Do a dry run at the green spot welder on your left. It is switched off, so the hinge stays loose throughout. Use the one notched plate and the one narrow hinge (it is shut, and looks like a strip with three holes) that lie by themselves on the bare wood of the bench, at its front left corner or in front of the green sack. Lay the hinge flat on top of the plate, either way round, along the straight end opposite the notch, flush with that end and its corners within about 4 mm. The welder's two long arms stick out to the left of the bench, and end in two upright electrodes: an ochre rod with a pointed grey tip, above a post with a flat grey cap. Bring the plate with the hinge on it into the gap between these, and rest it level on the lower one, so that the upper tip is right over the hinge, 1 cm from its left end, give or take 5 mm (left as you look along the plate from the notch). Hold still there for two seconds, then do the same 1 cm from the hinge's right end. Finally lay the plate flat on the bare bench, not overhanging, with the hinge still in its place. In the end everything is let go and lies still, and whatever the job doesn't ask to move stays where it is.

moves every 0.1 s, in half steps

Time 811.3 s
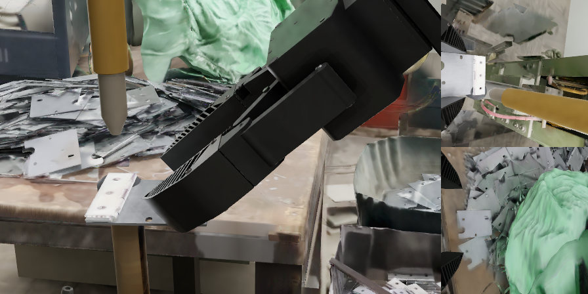C523 R536573528439576521533500594076e647526552 L488551349426566508510500599056e603525312

hold
hold
hold
hold
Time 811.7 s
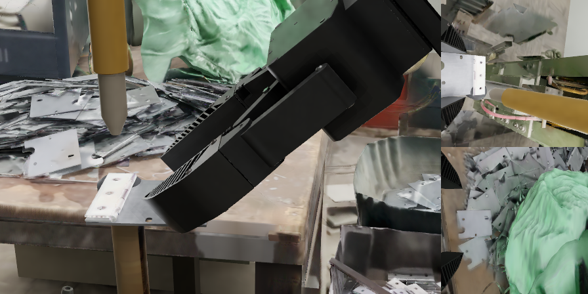C523 R536573528439576521533500594076e647526552 L488551349426566508510500599056e603525312

hold
hold
hold
hold
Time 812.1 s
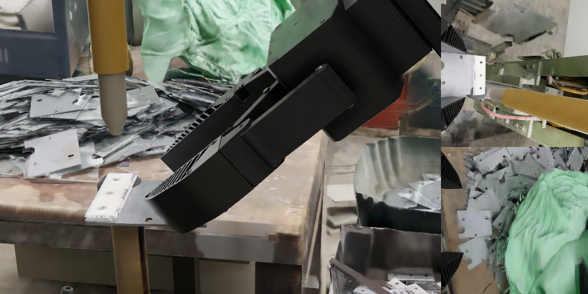C523 R536573528439576521533500594076e647526552 L488551349426566508510500599056e603525312

hold
hold
hold
hold
